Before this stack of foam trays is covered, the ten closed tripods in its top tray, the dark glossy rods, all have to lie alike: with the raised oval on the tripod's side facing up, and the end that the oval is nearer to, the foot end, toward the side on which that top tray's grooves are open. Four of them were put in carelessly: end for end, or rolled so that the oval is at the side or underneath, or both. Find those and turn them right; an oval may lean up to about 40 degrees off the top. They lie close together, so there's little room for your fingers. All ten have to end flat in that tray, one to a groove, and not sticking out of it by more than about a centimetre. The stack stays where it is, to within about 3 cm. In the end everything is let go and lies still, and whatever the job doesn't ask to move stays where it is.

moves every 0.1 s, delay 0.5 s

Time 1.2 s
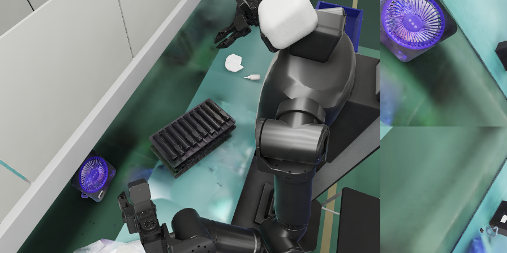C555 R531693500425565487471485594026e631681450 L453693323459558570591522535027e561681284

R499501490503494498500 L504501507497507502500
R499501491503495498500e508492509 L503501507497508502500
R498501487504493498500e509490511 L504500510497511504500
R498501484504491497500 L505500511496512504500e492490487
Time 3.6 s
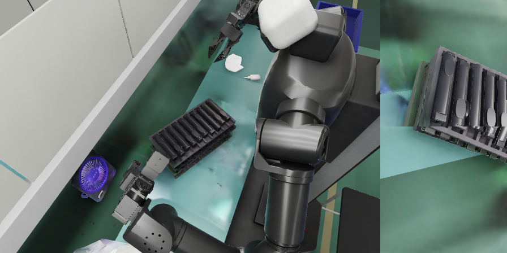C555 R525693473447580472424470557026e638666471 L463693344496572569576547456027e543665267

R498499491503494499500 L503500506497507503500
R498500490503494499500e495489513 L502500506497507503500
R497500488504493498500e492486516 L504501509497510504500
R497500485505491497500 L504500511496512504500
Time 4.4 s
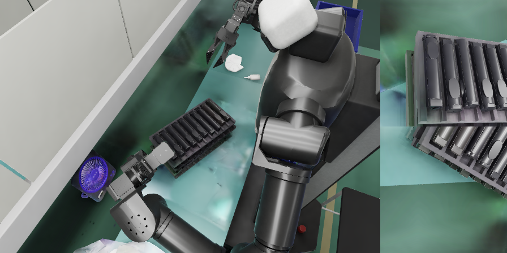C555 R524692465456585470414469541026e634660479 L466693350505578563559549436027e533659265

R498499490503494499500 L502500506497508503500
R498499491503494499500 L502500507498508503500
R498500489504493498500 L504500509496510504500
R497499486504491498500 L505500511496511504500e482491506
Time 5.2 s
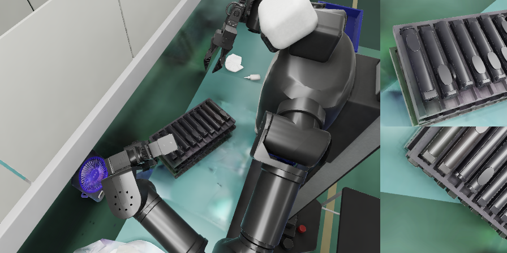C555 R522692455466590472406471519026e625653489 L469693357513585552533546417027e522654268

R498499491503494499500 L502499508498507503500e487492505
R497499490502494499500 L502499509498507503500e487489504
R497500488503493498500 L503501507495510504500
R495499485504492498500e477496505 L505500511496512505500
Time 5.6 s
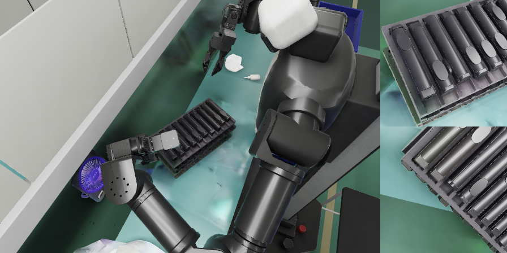C555 R521692451470592473405472511026e620651492 L471692360514587547522544413027e517651270

R496499490503494499500e485490507 L503499509498508503500
R497499492503494499500 L502499508498508503500e487490506
R497500490504493499500 L503500510496510504500e484487508
R496500485504492499500 L504500510495511504500
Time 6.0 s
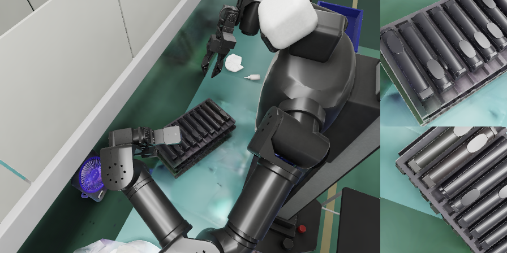C555 R520692447475594475403475500026e613650493 L472692363516590541509540409027e512650273

R498500490503495499500e484492504 L503500507497507503500
R497499491503494499500e483489505 L503499508498507503500
R497499491504492498500 L503499509497510504500e486489511
R496499486504491498500 L505499513496512504500e483486514
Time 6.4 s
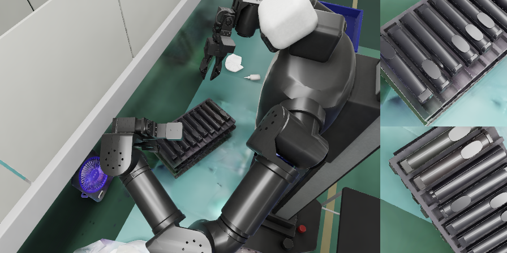C555 R519692442480595478403477488026e605649495 L474692368516593534493536407027e507650279

R497500491503495499500 L502500505496508503500
R497500491503495499500e483487503 L503500507497508503500
R497500489504493498500e478484503 L503500509497510504500
R496498488505491498500 L505499513497512504500e486488516
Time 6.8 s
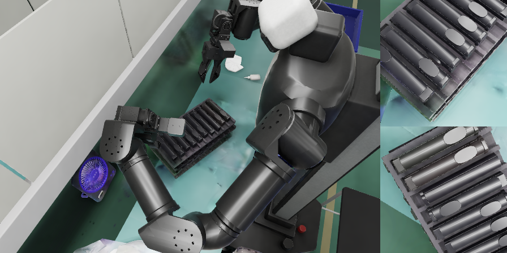C555 R518692438484597480404479480026e599648495 L475692370516594529481532407027e503648283

R497499491503495499500 L502500508498507503500e488482507
R497500491503495499500 L501500506496507504500
R497500489504493498500e479486500 L502500506495509504500
R496500487504492498500e476481500 L505499512497511504500
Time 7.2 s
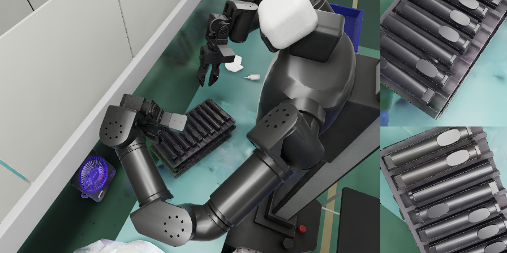C555 R517692433488598483406483470026e591648494 L476692373514596522468526409027e498645287

R497499494503495499500 L503499508498508503500e491485510
R498499493502495499500 L503500507497507503500e490481508
R498500492503494499500 L500500504496507504500
R497500491503494499500e482483498 L502500507497508503500
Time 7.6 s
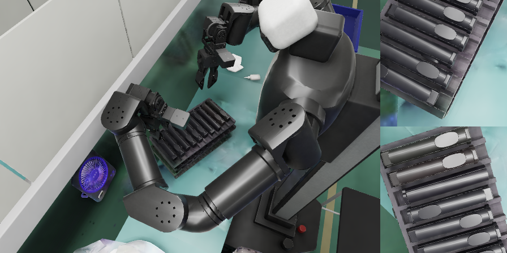C555 R516691429491599487409487461026e583646493 L477692377512598516456520413027e494641292

R497500492503495499500e483478500 L502500507498507502500
R497499495504496499500 L502500506498506502500e493483509
R498500496502497499500 L501500503498504502500e493479504
R499500496501498500500 L499499501498504503500
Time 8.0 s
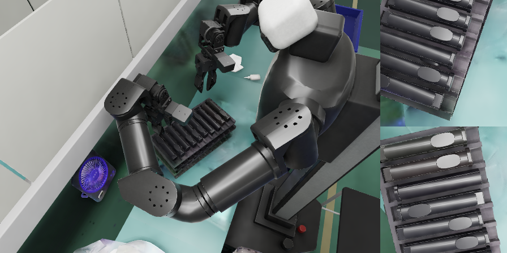C555 R515691426494599490412490453026e576641493 L479691380509599511445514418027e491637297

R499500496501497500500e491481501 L500500502498504502500
R499500495502497499500e488476500 L502500504498505502500
R497498499503497499500 L501500504498504501500e495483507
R498499497502497499500 L501500504499504501500e495480506
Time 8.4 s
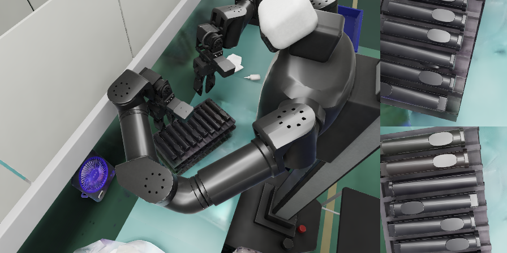C555 R515691422496600493416493447026e570636492 L480691383507599508437511423027e488635302

R499500496502498500500 L498499502498503503500
R499501496501497500500e491483498 L501500502498504502500
R499500496501497499500e491479498 L502500503498504502500
R497499499503498499500 L501500503499504501500e497487507
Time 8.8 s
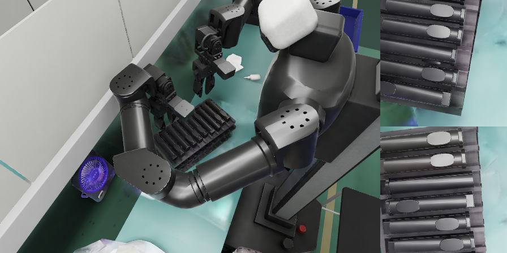C555 R514691420498600495418495444026e567631491 L481691384505600505432507427027e487631304

R498500498 L500500503e497485504
R499500497501498500500 L498499501498502502500
R499500497501498500500e494485498 L500500502498503502500
R499500496501497499500e492482496 L501500504499504502500
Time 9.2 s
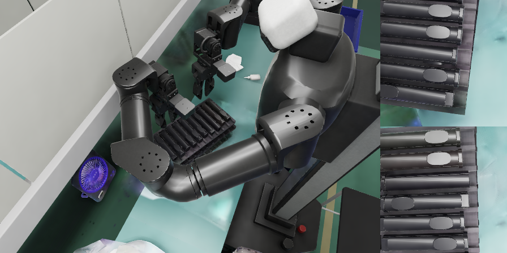C555 R514691418499600496420497440026e563628490 L481691385503600503429504430027e485626307

R498499499502497500500 L501500503499504502500
R498500499 Le499489505
Le499489503
Re498494499 L498500499
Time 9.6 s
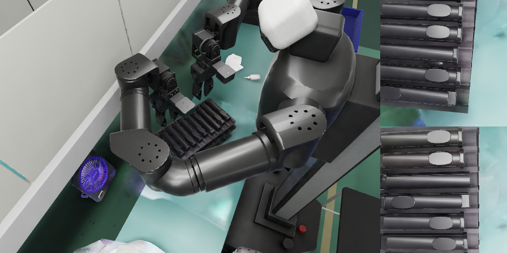C555 R514691417500600498422498438026e560624489 L482691387502600501425502433027e484622309

Re498494499
hold
hold
hold
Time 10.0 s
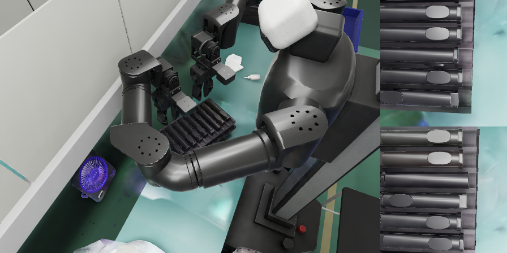C555 R513691416500600499423500436026e559620488 L482691387500600500423500436027e484621311

Le499484502
Le500469503
L497499498e501462505
L498500498e502461507
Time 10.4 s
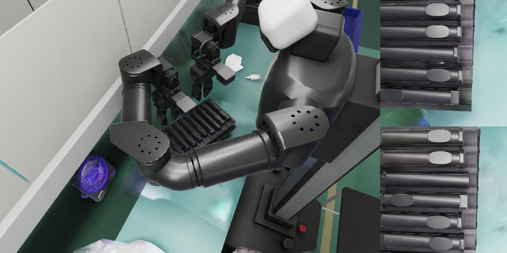C555 R513691416500600500423499436026e558619488 L482691387500600500423500436027e484619311

L498500498e504459508
L497500497e507455510
L496499496e509453512
L496499496e511453514
L495499496e514453516
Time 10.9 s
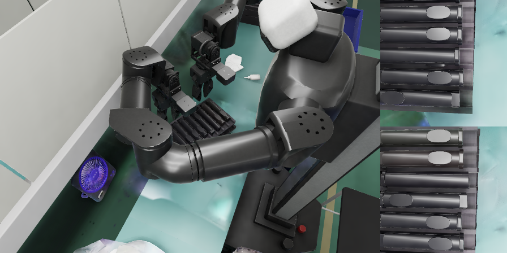C555 R513691416500600500423500436026e558619488 L483691388500600501423501436027e484610313

L495499496e516454519
L495499496
L495499497
L498499499
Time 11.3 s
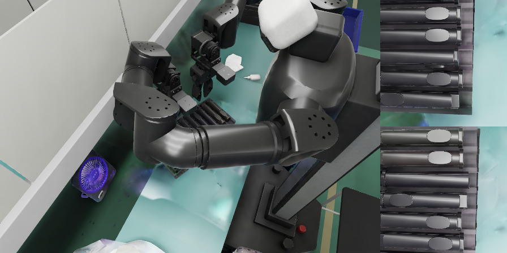C555 R513691416500600500423499436026e558619488 L483691388500600500423500437027e486596317

hold
hold
hold
hold
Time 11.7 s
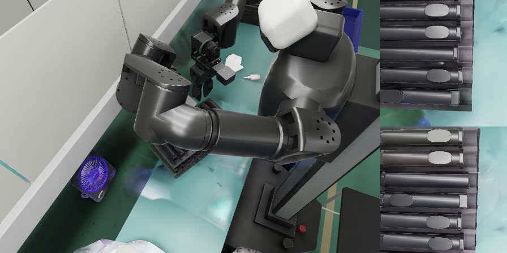C555 R513691416500600500423499436026e558619488 L482691387500600499423499437027e489587320

hold
hold
hold
hold
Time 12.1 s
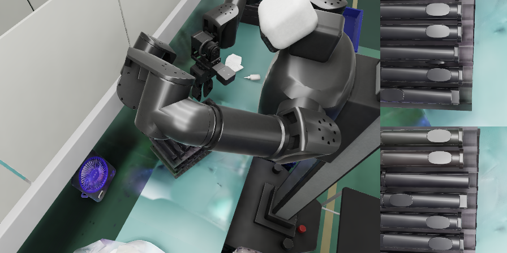C555 R513691416500600500423499436026e558619488 L482691387500600500423500436027e490585321

R502505498 L499506498
R504511497 L497511495
R506514496 L497514492
R507515496 L497514493
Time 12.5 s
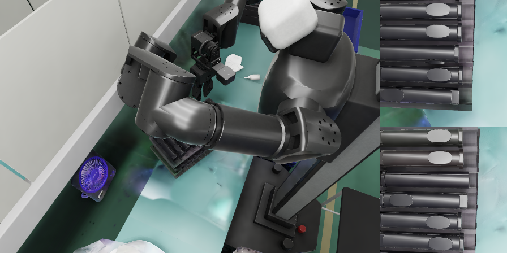C555 R513691416500600500423499436026e558619488 L482691387500600500423500436027e490585321

R507515495500501499500e496501497 L498514493
R507515495e496501497 L498514493
R506514497 L498514493
R504508498 L499508496
R505508497 L499508495
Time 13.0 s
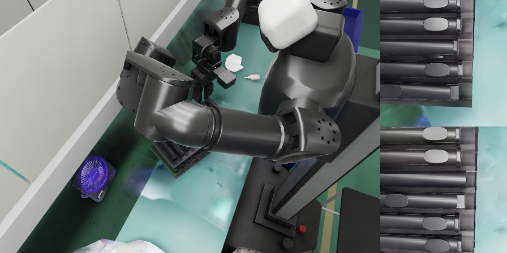C555 R514695415499600500423499436026e558620487 L480696385499600500423500436027e489587320

R504509497 L498510495
R506512497 L498512494
R505511497 L498511494
R505509497 L498510495
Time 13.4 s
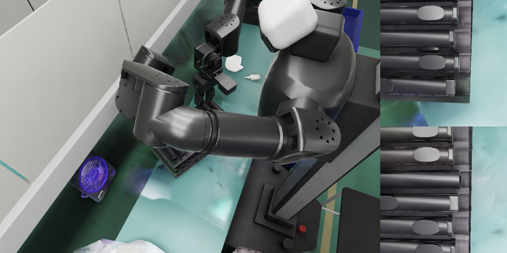C555 R516700414500600500422500437026e557621486 L479700383500600500423500436027e488590319

R504508497 L498509495
R504508497 L498508496
R504507497 L498508496
R504506498 L498507497
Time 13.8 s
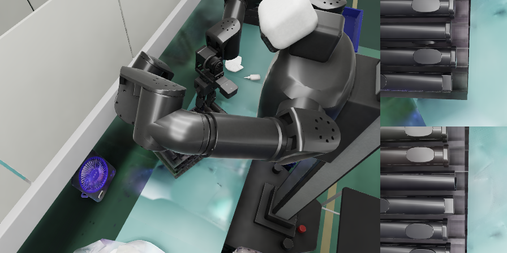C555 R517704413500600500422500437026e556623486 L478704381499600500423500436027e487592318

R503504498 L499506497
R502503499 L499505497
R501502499 L499505497
R502502499 L499505498500501499500
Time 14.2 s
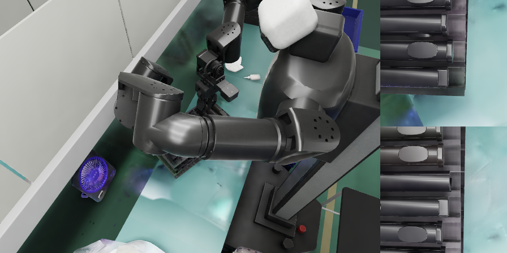C555 R518707412500600500422500437026e556624485 L477707380500600500423500436027e487593317

R502502499500501500500 L499505498
R502503498 L499504497
R502503498 L499504498
R502502499 L499504497
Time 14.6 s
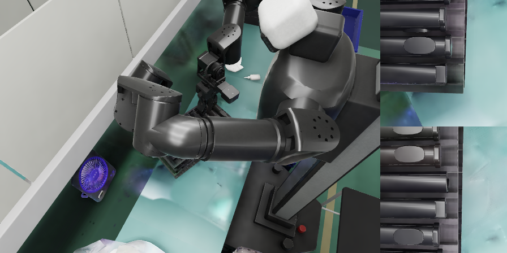C555 R519708412500600500422500437026e556625485 L477709379500600500423500436027e486595317

R501502499 L499505497
R501502499 L499505497
R502502499 L499505497
R501502499 L499504498
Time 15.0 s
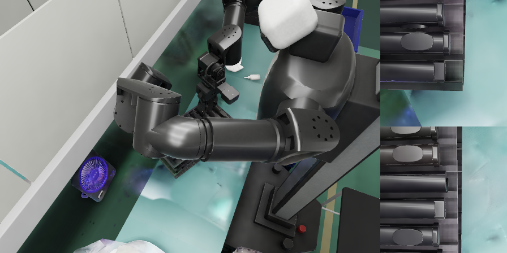C555 R519708412500600500422500438026e555625485 L476711378500600500422500437027e486596317

R501502499 L499503498
R501501499 L499502499
hold
hold
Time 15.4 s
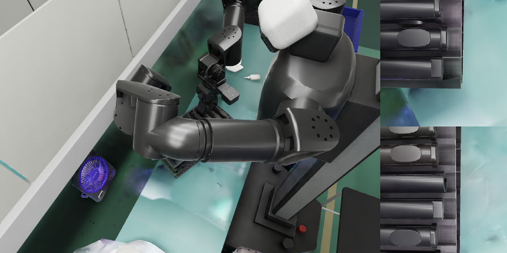C555 R519709411500600500422500438026e555626485 L476712377500600500422500437027e486597317

hold
R501500500500483500500 L500506499
R500500500500465500500 L500512499
R496500505501475501500 L501511498
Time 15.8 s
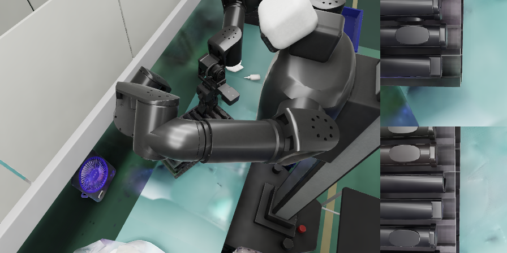C555 R519709411500600500422500438026e555625485 L476713377500600500422500437027e486597316

R495500505501473501500 L501510499
R499500502500476500500 L501505500
R495499504501470501500e496497497 L501507500
R497499502501475501500e496501497 L500505500
R495499502500468501500 L501505500
R498499500500452500500 L500505500
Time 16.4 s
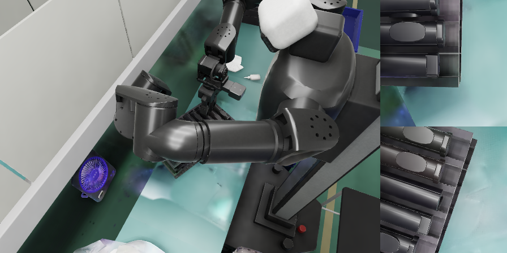C555 R520710410500600499452500412026e556622486 L476717376500600500422500437027e485599317

R495499503501445501500 L500504500
R494499502501444501500e476503474 L501502500
R494497501500445501500e479515474 L501502500500500500485
R496498496499446500500 L501502500500500500485
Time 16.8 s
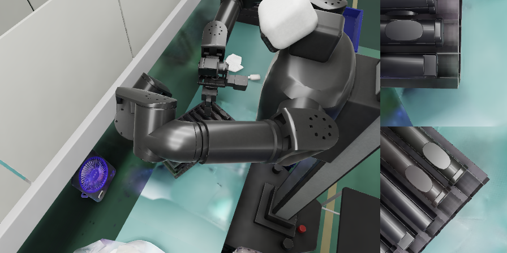C555 R521710410500600499499499400026e552620483 L476719376500600500422500437027e485600317

R497498495499446500500 L500502500499500500487
R498498491498446499500 L500502500499500500487
R498495499500434501500e505414504 L500496500500500500487
R498492502501418501500e511396503 L501490500
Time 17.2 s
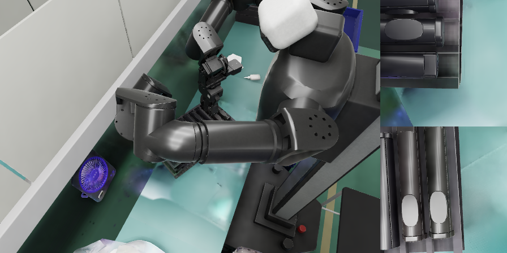C555 R520710412500600501566501425026e546619476 L476720376500600500422500437027e485601317

R505488507504415499500e515400502 L502485498
R518487515508415497500e517411500 L502484497
R529489523512420495500e518426500 L503485497
R533492531514434495500e516445500 L503488498
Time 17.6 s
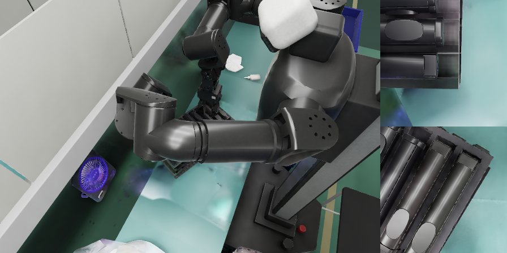C555 R518712409498600497596501471026e542618470 L476719376500600500422500437026e485600317

R527496533513459496500e512466500 L504490496
R511499524508486498500 L505492495
R501500506 L505492494
L505493494
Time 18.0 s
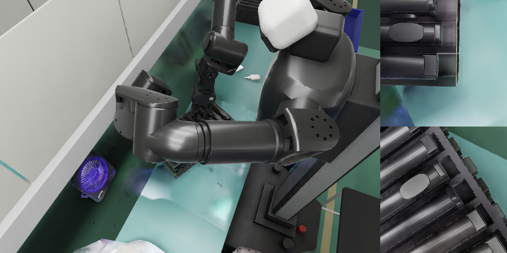C555 R512711403493599489598509520026e543603471 L476715375500600500423500437026e486598315

L504494494
L505495495
L504495496
L504495496
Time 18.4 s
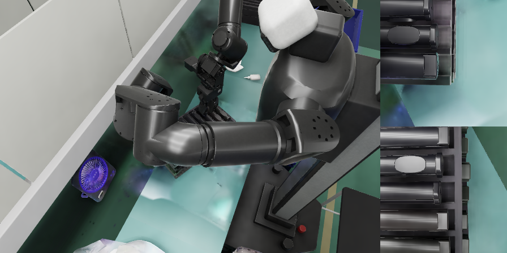C555 R520710411501600499578500563026e547591471 L478711374500600500422500437026e486596312

Re501505504 L503496496
Re501505504 L503496496
L503496497
L503496497
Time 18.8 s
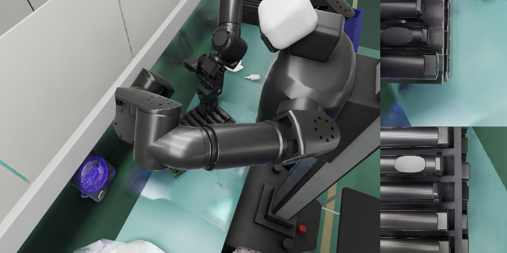C555 R520710411501600500578500563026e547591471 L479709372500600500422500437026e487594310

L503497497
L503497496
L503496496
L503496497
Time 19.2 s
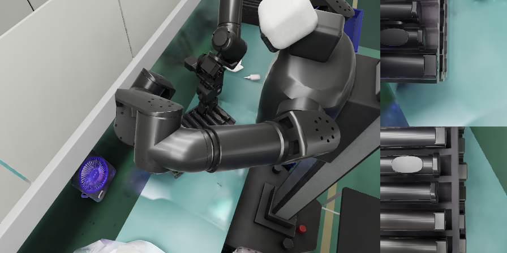C555 R520710411500600500578500562026e547592472 L480707371500600500422500437026e488594308

L503496497
L503496497
L503497497
L502498498500486500490
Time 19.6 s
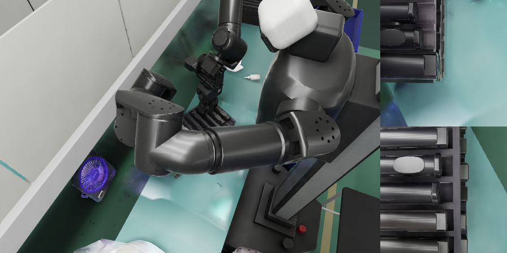C555 R520710411500600500578500563026e547592472 L481707370500600500422500437026e488593307

L501499498500473500490
L500500497499465500490
Re501505503 L502500498499461500490
Re501505504 L502500498500460500490
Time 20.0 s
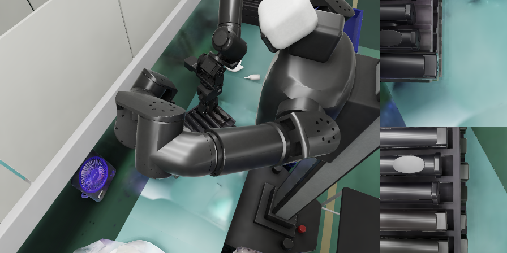C555 R520710411500600500578500563026e547592472 L482705369500600500422500437026e489592305

L503500498500461499490
L503500498500461499490
L504500499500461500490
L505500500500461500490
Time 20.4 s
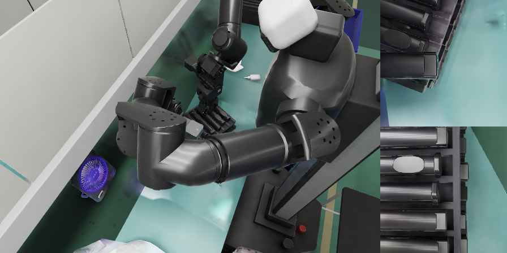C555 R519710411500600500578500563026e547592472 L482705369499600500461499408026e490593299

L504499502501462500490
L503499502501462500490
L503499503500461500490
L503498504500462500490
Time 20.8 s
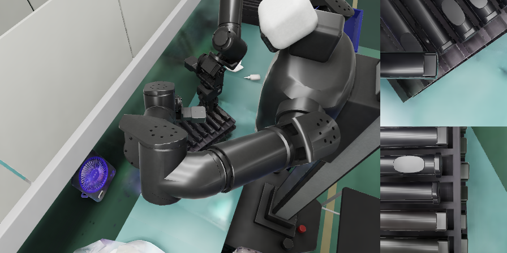C555 R520710411500600500578500562026e547593473 L481705368500600500512500401026e491595295

L502498506501462500490
L501498506502461500490
L502498507502461500490
L502497509502460499490e496512514
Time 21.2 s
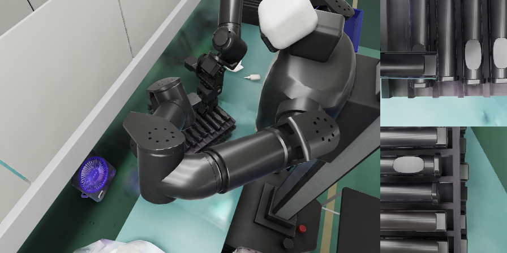C555 R520710411500600500578500563026e547593473 L482705367500600499566500425026e489599297

L499496507501455499490
L497496503500447500490e502473501
L493495500499440501490e504469493
L488495495497439501490e506473487
